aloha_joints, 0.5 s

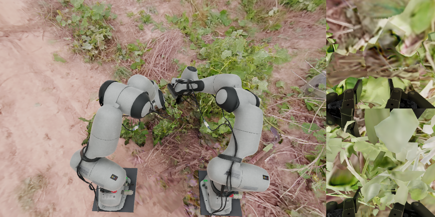R joints -10 58 31 -93 -14 140 -100, 615 -52 67, -14 28 -95, 86 50 2, 55. L joints -24 40 -3 -118 -45 168 -102, 558 30 80, 14 -26 -96, 88 48 0, 49. Camera -151 31 1277, 50 0 -87, 3 -100 2
[-0.425, 0.691, -0.056, -2.051, -0.784, 2.934, -1.777, 0.54, -0.181, 1.006, 0.535, -1.624, -0.248, 2.441, -1.754, 0.61]

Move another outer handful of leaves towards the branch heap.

[-0.434, 0.668, -0.046, -2.096, -0.781, 2.947, -1.797, 0.55, -0.200, 0.969, 0.548, -1.662, -0.241, 2.420, -1.745, 0.60]
